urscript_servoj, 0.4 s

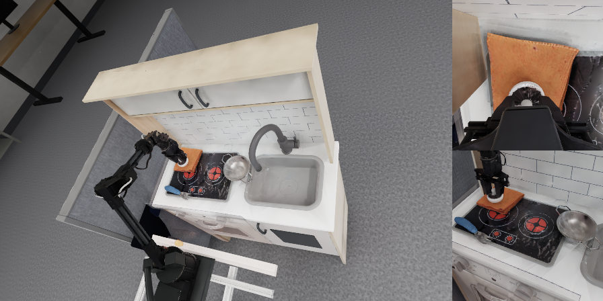R joints 24 31 -3 1 63 19, 359 154 50, -1 -1 -100, 5 -100 1, 31. Camera 16 -500 764, 41 49 -76, 26 -87 -42
servoj([0.4109, 0.5417, -0.0563, 0.0212, 1.0921, 0.3399])
rq_move(114)

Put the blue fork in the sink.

servoj([0.4201, 0.4618, -0.0252, 0.0135, 1.1254, 0.3433])
rq_move(110)
